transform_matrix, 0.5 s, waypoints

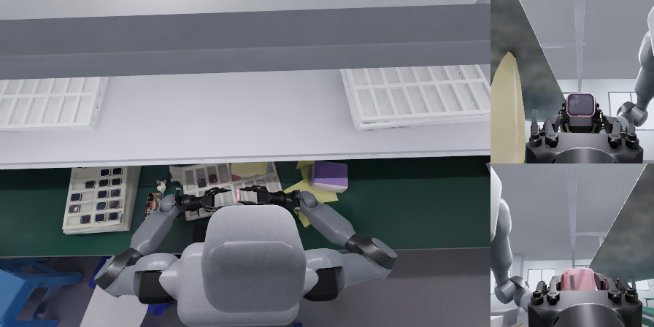R 299 -2 320, -1 92 39, 100 0 1, 50. L 299 45 286, 0 -92 38, -100 0 0, 66. Camera 6 -33 1343, 39 1 -92, -2 -100 -2
right matrix: -0.005 1.000 -0.005 0.299 -0.393 0.003 0.920 -0.002 0.920 0.006 0.393 0.320; gripper: 0.050
left matrix: -0.005 -1.000 0.002 0.299 0.384 -0.004 -0.923 0.045 0.923 -0.004 0.384 0.286; gripper: 0.066

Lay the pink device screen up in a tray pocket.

right gripper: 0.038
left matrix: -0.016 -1.000 -0.003 0.300 0.385 -0.003 -0.923 0.014 0.923 -0.016 0.385 0.301
